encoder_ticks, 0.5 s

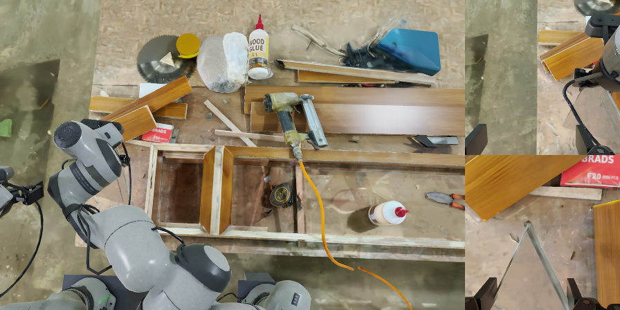R joints 70 36 -25 -91 18 123 43, 455 220 156, 1 0 -100, -9 -100 0, 72. L joints 7 -62 4 -161 1 126 9, 349 364 394, 47 1 -88, -1 -100 -1, 88. Camera 244 -185 1323, 21 1 -98, 3 -100 0
2839,2452,1760,1017,2250,3445,2537,72,2123,1339,2097,219,2058,3479,2148,88

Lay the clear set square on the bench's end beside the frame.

2820,2550,1785,1052,2289,3501,2536,32,2123,1339,2097,219,2058,3479,2148,88
